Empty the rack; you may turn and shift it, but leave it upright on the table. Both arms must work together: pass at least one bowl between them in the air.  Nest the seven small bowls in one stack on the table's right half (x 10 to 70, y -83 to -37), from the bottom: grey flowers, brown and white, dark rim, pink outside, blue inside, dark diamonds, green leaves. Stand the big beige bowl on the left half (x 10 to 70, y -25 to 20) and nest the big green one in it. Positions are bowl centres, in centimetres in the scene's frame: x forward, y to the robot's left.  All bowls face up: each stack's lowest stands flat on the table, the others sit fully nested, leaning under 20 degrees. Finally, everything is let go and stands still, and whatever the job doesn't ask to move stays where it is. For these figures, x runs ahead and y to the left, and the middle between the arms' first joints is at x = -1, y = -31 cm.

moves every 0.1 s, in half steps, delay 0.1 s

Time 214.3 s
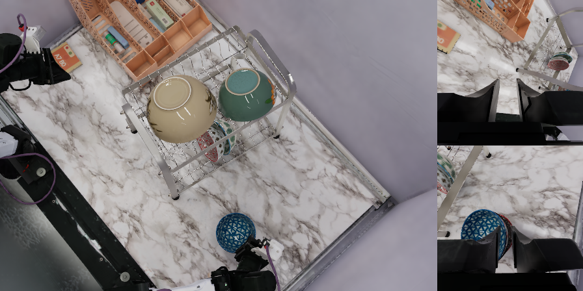C576 R525869268539549578582520447019 L387842386561565544579445471035

R488512491494502506500
R483490482494502506500
R480468489496504509521
R476446495500506512521
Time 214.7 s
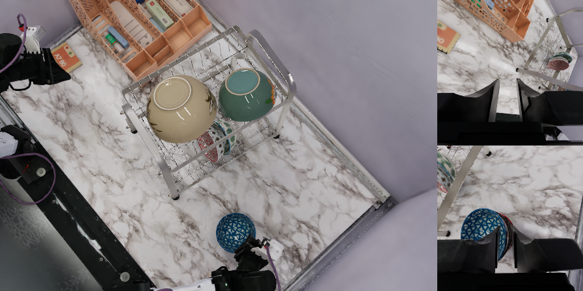C576 R523870268537550578582522447023 L387842386561565544579445471035

R477430525506510518515
R476428546511516523500
R477450544509516523500
R475462549510520529500
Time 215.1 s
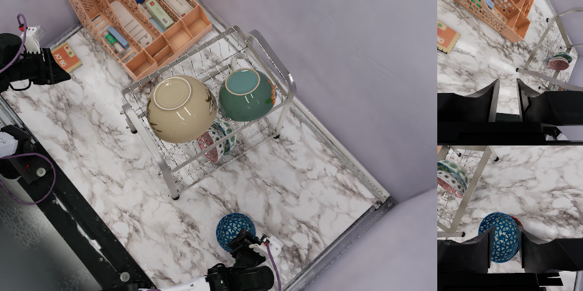C576 R520862273535549580579530447041 L387842386561565544579445471035

R479464552512526532500
R487466545509524527500
R486460555513526527500
R490458559515530526500
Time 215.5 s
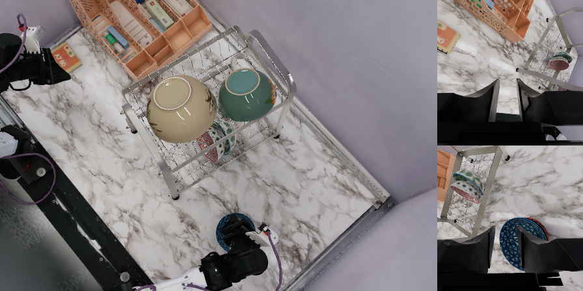C576 R514861282530551580569546444041 L387842386561565544579445471035

R499460547513528518500
R494464557515528521500
R495468559515532526500
R498472545512528521500
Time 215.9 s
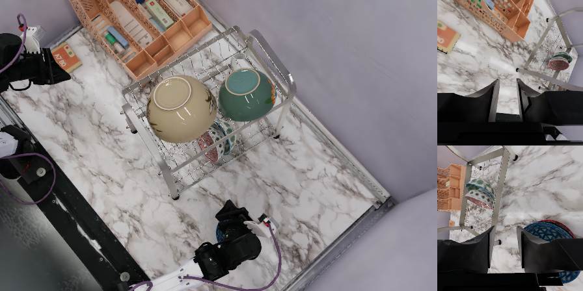C576 R510858291530551581556559442041 L387842386561565544579445471035

R491476556514528524500
R494482557516532528500
R498484545512528521500
R493492555515528526500
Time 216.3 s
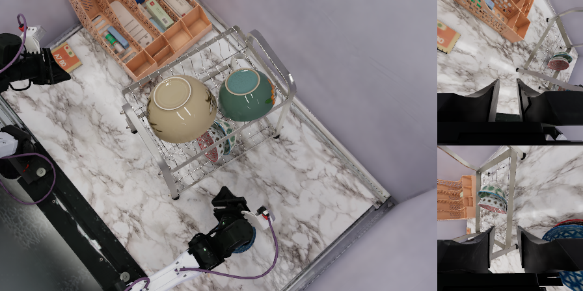C576 R507856299530550581544569442041 L387842386561565544579445471035

R492500558515532533500
R498506545511528526500
R491508556513528530500
R494506557515532533500
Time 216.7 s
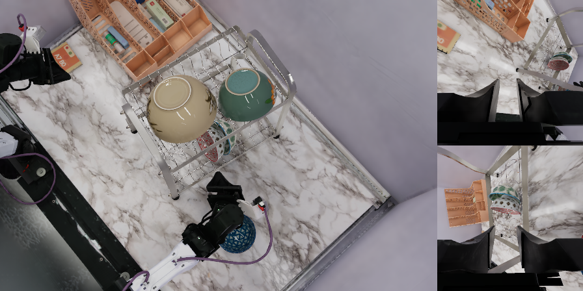C576 R502854310528548583527579445041 L387842386561565544579445471035

R501504546512528525500
R492506553513528530500
R494504554514530531500
R489504564519534537500
